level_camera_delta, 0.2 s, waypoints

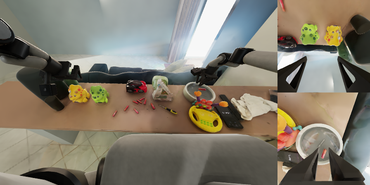R 413 391 457, -13 99 -1, -14 -1 99, 27. L -327 263 342, -2 89 46, -100 -1 -3, 90. Base. Camera 491, 0 73 69, 100 0 0

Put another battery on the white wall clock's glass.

R448482484502469497502 L500501500499500500501 B500500499
